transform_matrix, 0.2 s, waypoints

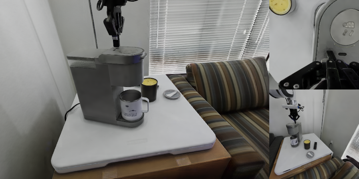R 750 183 323, 2 2 -100, -56 83 0, 0. Camera 325 479 434, 65 -57 -51, -67 -74 -4
matrix: -0.831 -0.555 0.022 0.750 -0.555 0.832 0.021 0.183 -0.030 0.005 -1.000 0.323; gripper: 0.000

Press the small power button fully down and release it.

matrix: -0.845 -0.534 0.019 0.750 -0.534 0.845 0.008 0.183 -0.020 -0.003 -1.000 0.336
